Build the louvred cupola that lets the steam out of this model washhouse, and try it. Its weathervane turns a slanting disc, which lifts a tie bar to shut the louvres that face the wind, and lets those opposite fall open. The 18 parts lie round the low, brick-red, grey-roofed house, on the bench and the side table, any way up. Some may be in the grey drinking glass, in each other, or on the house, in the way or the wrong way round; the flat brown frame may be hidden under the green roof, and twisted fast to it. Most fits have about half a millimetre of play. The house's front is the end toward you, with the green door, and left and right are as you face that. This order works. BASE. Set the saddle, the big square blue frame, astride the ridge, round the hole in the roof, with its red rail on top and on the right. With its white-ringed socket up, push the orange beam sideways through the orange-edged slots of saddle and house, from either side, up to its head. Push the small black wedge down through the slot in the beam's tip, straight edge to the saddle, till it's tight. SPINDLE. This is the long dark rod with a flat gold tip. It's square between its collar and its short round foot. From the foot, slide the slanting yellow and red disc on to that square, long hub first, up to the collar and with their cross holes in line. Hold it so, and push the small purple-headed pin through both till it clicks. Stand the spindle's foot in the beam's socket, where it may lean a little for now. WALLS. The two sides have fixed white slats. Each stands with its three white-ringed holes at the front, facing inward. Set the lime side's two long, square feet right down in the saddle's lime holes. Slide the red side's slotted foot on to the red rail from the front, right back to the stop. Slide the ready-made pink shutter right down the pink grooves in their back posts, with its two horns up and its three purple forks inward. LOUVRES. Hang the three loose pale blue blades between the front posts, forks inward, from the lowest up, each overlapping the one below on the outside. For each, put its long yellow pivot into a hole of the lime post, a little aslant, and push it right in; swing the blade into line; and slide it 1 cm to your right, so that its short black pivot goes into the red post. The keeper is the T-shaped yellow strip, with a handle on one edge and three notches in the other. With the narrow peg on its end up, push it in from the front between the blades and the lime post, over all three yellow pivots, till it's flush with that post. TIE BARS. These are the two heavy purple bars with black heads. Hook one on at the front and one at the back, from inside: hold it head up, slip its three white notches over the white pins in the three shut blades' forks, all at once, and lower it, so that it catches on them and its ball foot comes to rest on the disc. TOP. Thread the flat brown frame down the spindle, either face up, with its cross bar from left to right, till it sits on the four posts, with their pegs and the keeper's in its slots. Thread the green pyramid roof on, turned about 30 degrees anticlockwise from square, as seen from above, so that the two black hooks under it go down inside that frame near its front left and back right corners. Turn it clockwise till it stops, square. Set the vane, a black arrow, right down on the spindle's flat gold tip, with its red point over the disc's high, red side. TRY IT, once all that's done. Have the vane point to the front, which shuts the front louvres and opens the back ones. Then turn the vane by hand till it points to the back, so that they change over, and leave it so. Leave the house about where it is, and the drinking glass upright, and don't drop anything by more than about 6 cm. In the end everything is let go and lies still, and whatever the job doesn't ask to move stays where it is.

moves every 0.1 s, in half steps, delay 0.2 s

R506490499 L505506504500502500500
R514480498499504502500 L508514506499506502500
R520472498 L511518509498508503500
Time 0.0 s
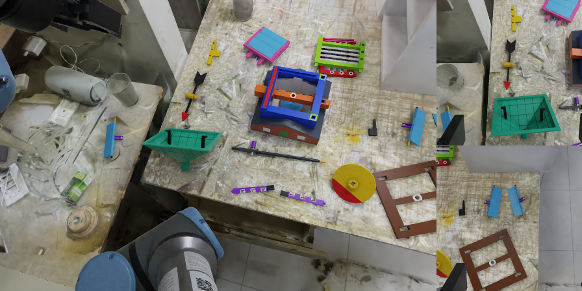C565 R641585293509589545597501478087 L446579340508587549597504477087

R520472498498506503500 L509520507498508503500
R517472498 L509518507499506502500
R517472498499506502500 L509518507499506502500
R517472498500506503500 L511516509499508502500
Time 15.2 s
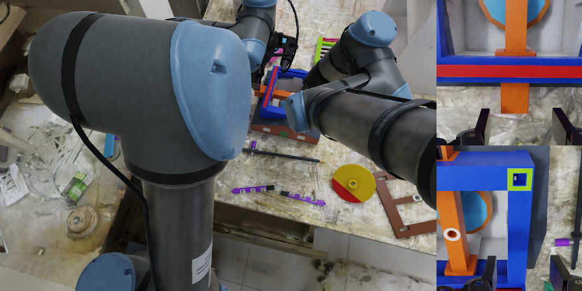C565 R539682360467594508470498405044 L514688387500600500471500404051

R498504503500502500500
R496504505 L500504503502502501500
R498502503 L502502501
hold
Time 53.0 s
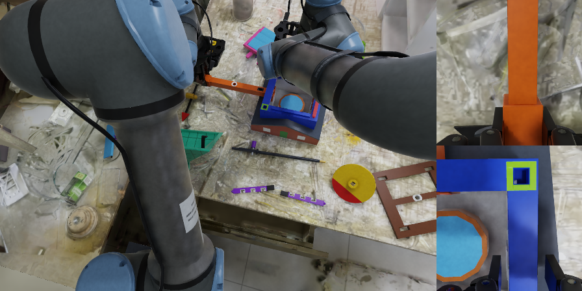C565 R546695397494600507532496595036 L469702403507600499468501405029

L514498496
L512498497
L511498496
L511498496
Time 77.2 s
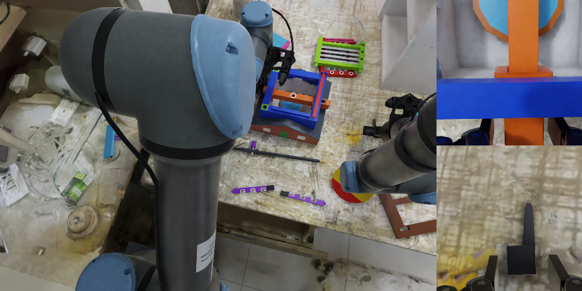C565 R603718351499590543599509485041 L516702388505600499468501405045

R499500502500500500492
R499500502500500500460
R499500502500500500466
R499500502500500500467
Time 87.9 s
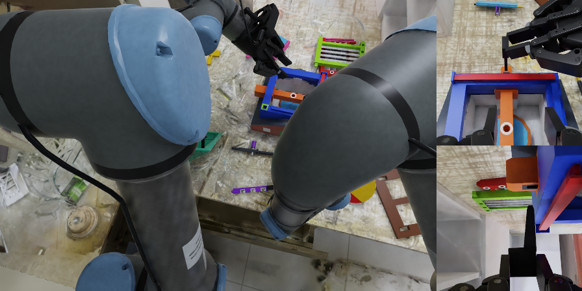C565 R565680370534543584408499538022 L533664378567571478469500405039

R497508500
R497508500
R499506502
R497506500
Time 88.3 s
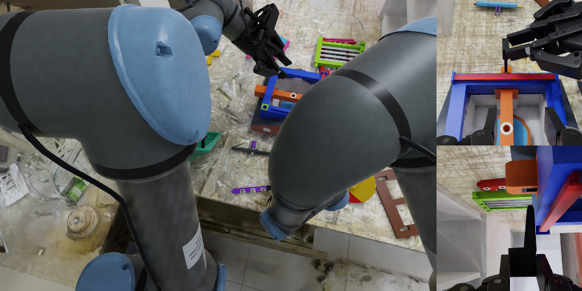C565 R565681370534543584408499538022 L533664378567571478469500405039

R497506500
R498508499
R499508502
R499508502
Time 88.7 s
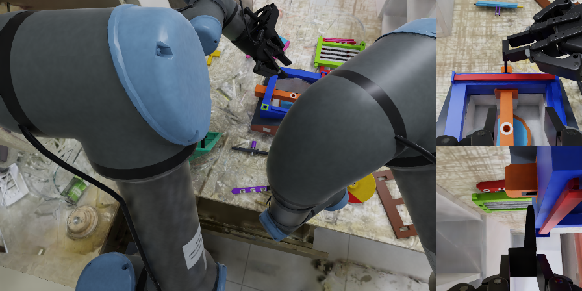C565 R565682370534543584408499538022 L533664378567571478469500405039

R497506500
R498508499
R497508500
R497508500
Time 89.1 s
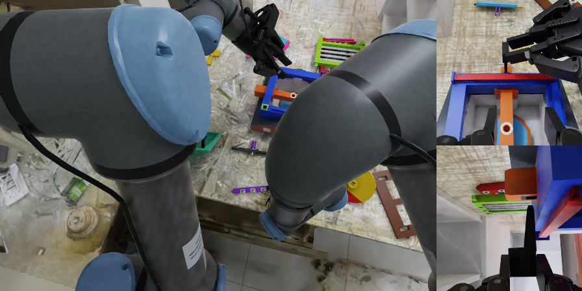C565 R565683370534543584408499538022 L533664378567571478469500405039

R499504502
R500504500
R499504502
R498506499
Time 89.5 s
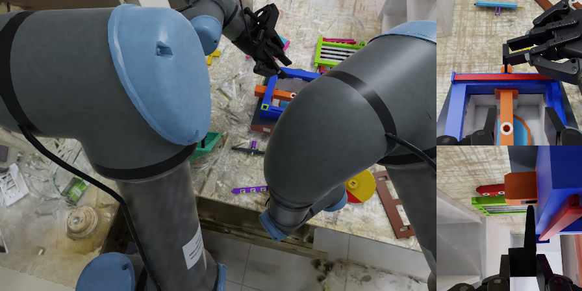C565 R564684370534543584408499538022 L533664378567571478469500405039

R500506500
R500506500
R500506500
R497504500
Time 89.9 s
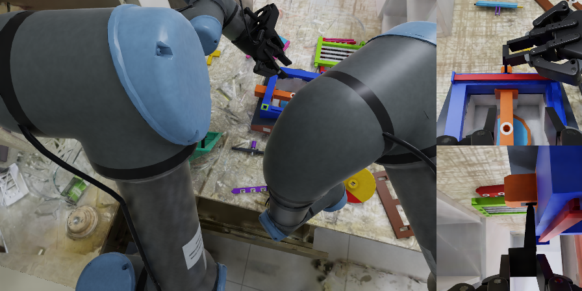C565 R564685370534543584408499538022 L533664378567571478469500405039

R498504499
R497506500
R499508502
R499508502
R497506500
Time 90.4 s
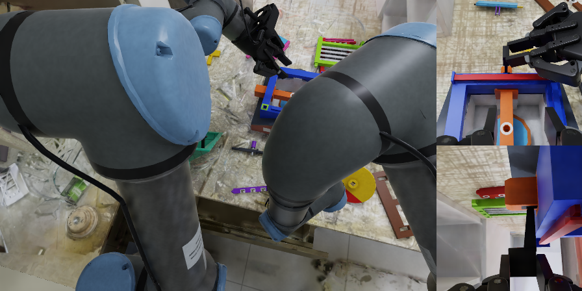C565 R564685370534543584408499538022 L533664378567571478469500405039

R498508499
R497508500
R499508502
R497506500
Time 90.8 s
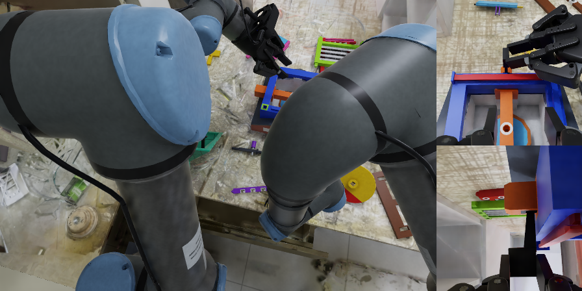C565 R564686370534543584408499538022 L533664378567571478469500405039

hold
hold
hold
hold
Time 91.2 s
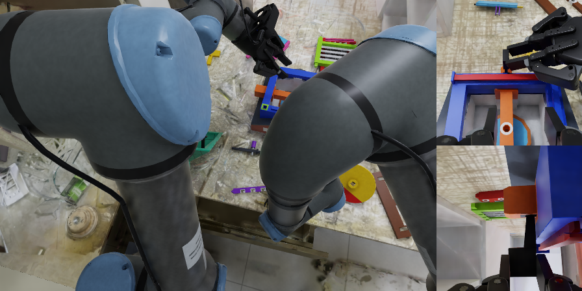C565 R564687370534543584408499538022 L533664378567571478469500405039

R500500500500500500514
R500500500500500500509
R500500500500500500509
hold
hold
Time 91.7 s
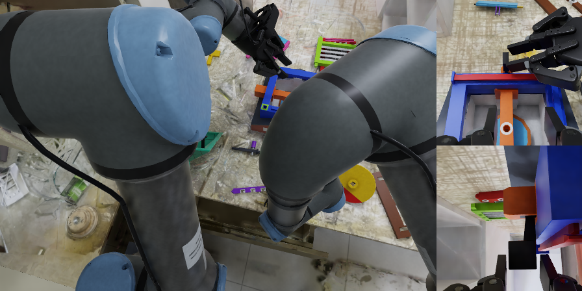C565 R564687370534543584408499538033 L533664378567571478469500405039

hold
hold
R500494503493498502492
R501490506488496506492
R502490507485496506478
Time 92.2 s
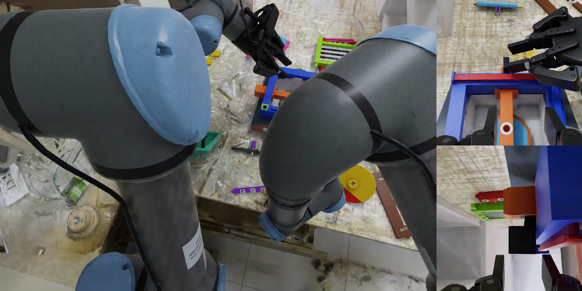C565 R564687370534544583407499538031 L533664378567571478469500405039

R502496507489496504485
R501498506490498503486
R501498506492498504500
R501498506492498504500
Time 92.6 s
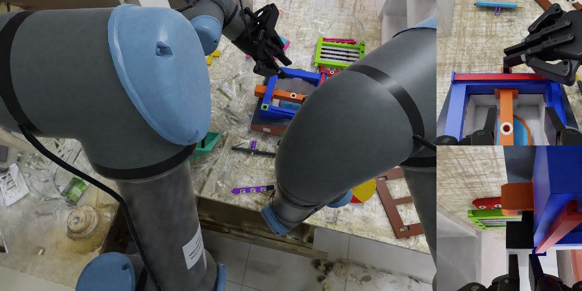C565 R564686371530552580406500535009 L533664378567571478469500405039

R502498507492496504500
R501498506493498502500
R501498506493498502491
R499498504492498504491
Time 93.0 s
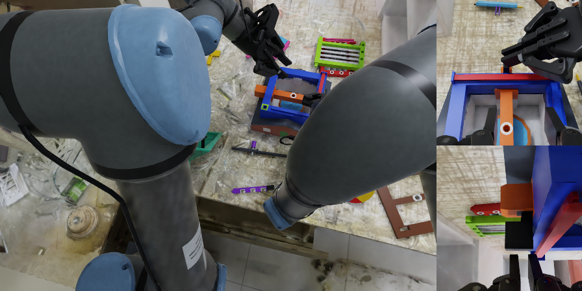C565 R564686372528556578406500534009 L533664378567571478469500405039

R501498506489496504492
R501496506492496504500
R502498504
hold
